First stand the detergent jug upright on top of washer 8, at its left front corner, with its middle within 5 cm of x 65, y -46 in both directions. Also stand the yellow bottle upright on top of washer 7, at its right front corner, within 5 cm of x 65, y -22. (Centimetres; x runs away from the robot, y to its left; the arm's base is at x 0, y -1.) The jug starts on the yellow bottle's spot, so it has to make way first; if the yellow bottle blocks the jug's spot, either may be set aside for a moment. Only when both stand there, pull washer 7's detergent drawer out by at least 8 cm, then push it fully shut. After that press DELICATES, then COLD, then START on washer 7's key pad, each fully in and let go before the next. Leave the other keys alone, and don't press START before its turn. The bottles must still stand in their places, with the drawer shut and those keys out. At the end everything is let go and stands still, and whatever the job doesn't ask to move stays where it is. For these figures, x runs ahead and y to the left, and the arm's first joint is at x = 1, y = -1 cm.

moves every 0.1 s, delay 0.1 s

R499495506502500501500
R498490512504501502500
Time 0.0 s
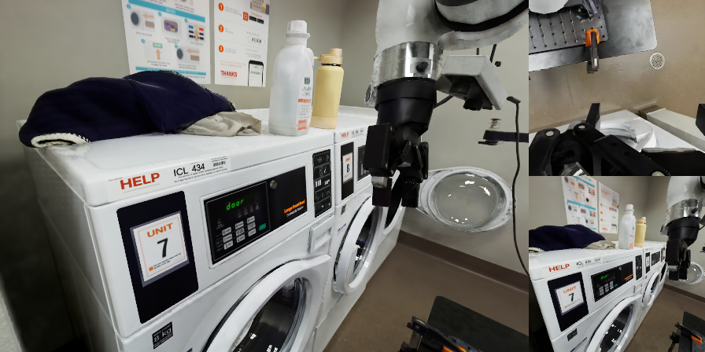C519 R548540328497593463423474442085e641461276

R495479526509502504500
R493467540513502506500
R490454556518503508500
R489444566521504509500
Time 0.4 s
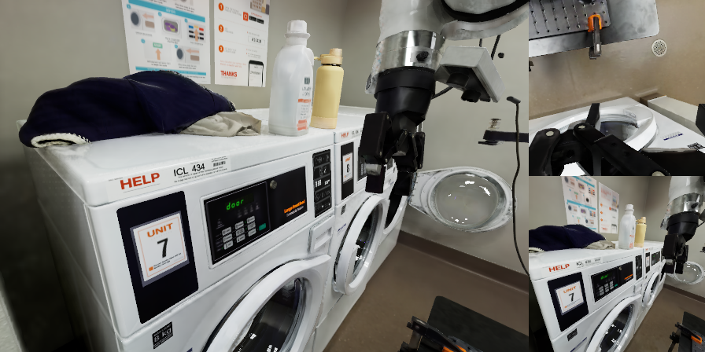C519 R546536334492595470423475442085e641462275

R488439572523504510500
R488438574524504510500
R487438575525504510500
R487439575525504510500
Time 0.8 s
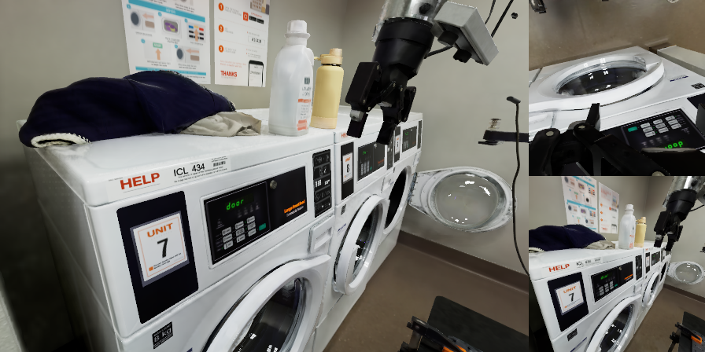C519 R542519354480598494422480441085e641462274

R487439576525504510500
R487439576525503510500
R487440577525503510500
R486440578525503509500
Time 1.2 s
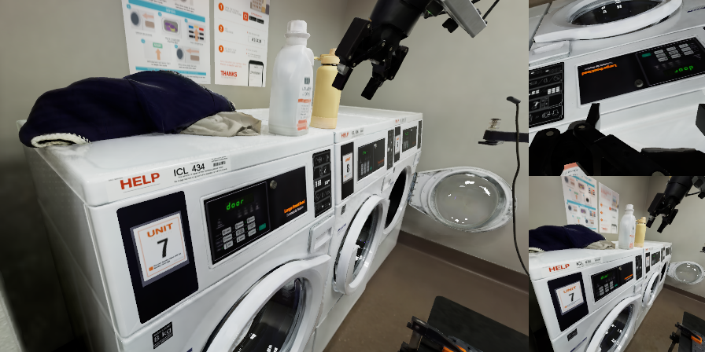C519 R538502374468592521421485441085e639461273

R486440579525504509500
R485440579525504509500
R485440579525504508500
R485440580525504508500
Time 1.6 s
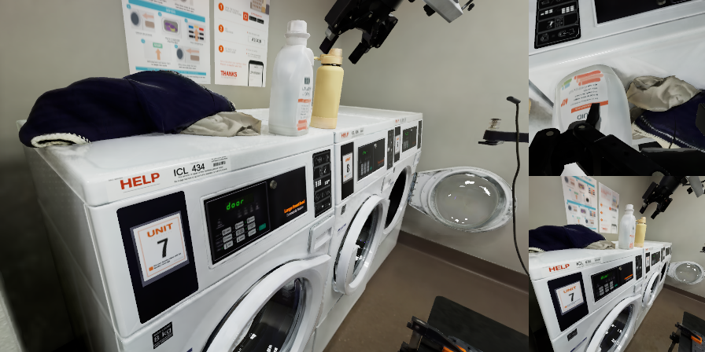C519 R534484395458579545419490442085e635459275

R485440580524504508500
R485439580524504508500
R486444574522504507500
R486449568520504505500
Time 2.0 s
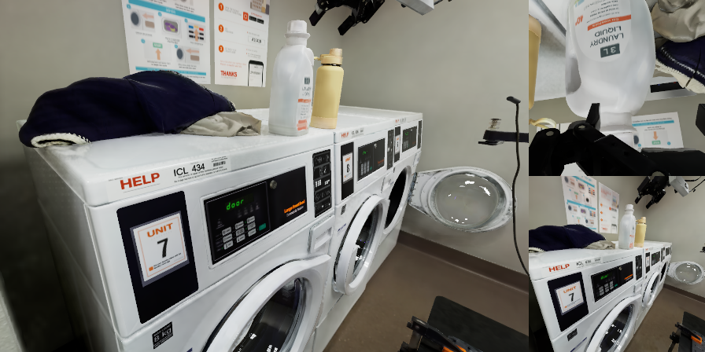C519 R530467415453560564417495444085e628456281

R489460555515503503500
R490468544511502502500
R493478530507501501500
R496484520505501500500
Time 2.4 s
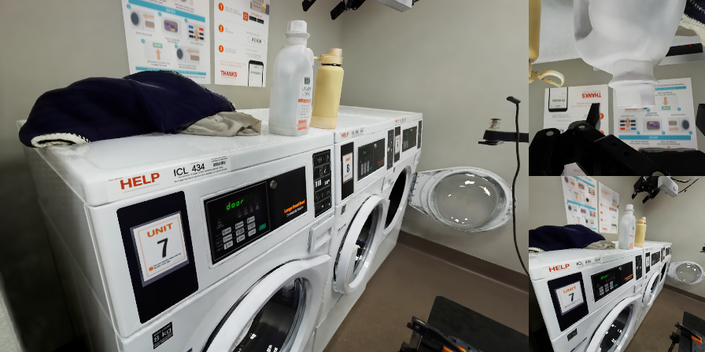C519 R527457429452548573416497446085e622454288

R498489513504500499500
R500491510503500498500
R500492509503500498500
R500493509
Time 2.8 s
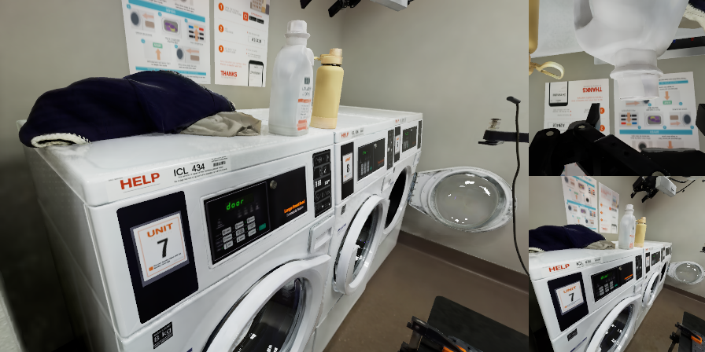C519 R526455431452546574416498446085e621453290

R500494508
R499497507
R499498505
R499500502
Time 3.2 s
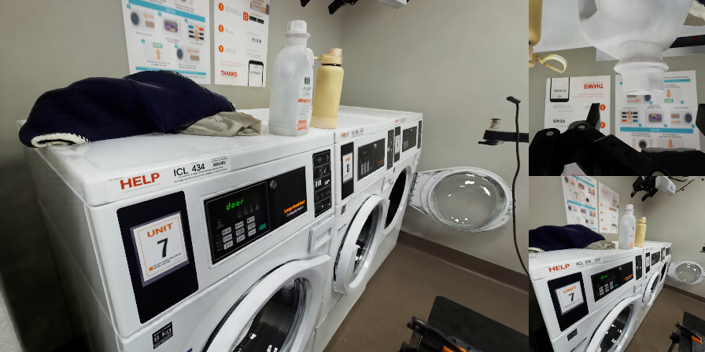C519 R526454433452545575416500446085e620453291

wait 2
R501500498
R501500498
R501500498
R501500498
R501500498
R501500498
R501500498
R497503502
R493507507
R485514517
R478520526
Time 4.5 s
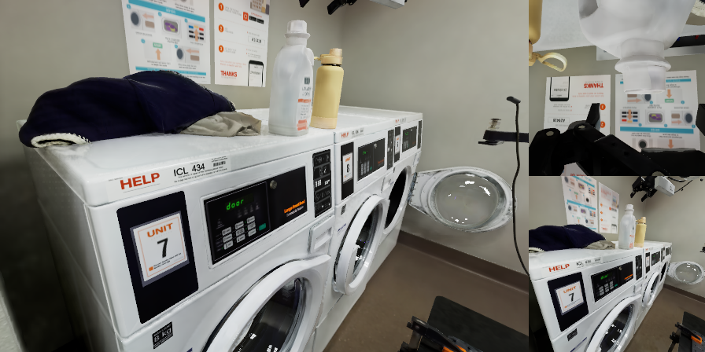C519 R526454434452545575416501446085e619453292

R475523531
R474521533
R477516531
R480511528
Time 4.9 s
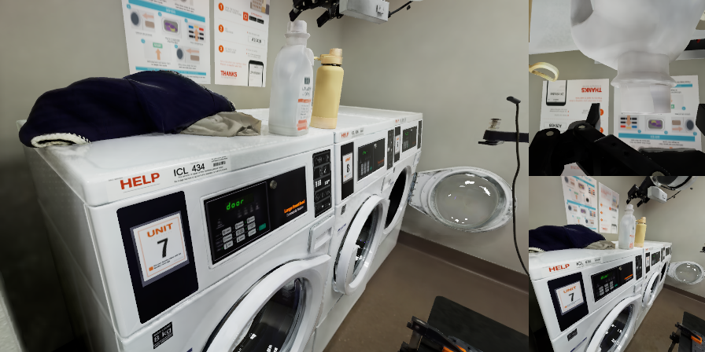C519 R520461440452546575416501446085e615452298

R486505520
R491501513
R495498508
R497497505
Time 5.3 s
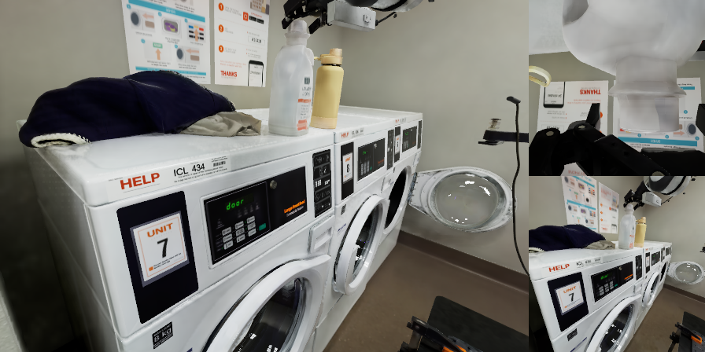C519 R517463445452546575416502446085e611452302

R497498504
R497499504
R497501504
R497501503
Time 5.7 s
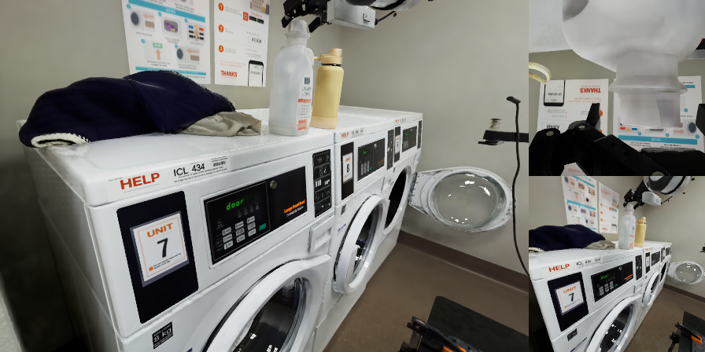C519 R517463446452545575416502446085e611452303

R498501502
hold
hold
hold
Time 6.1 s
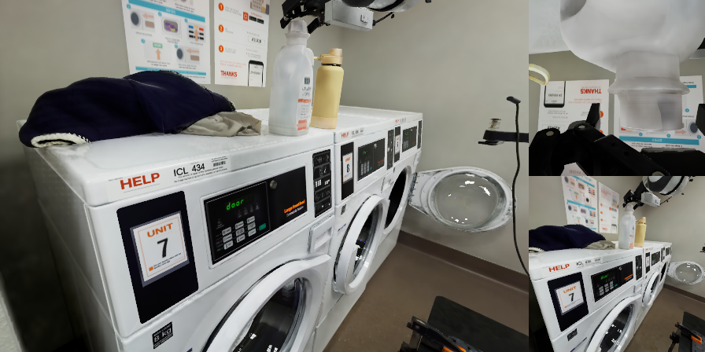C519 R516463446453545575416501446085e610453304

hold
hold
hold
R500500499499500500460
R500500499499500500460
